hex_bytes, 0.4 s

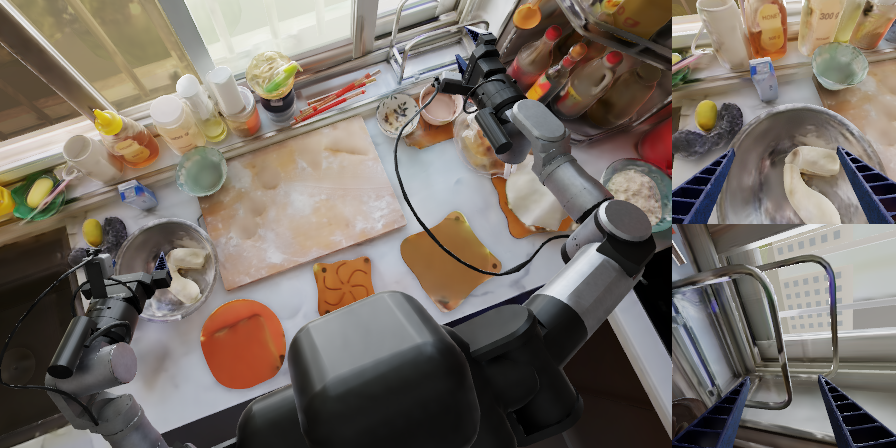R 290 847 638, -32 30 90, 6 -94 33, 70. L -424 901 147, -10 60 79, 99 -2 15, 103. Camera 1065, 0 97 24, 100 0 0

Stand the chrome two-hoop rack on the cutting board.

8097DE8EB7CF8116D89CB800800800800800800000
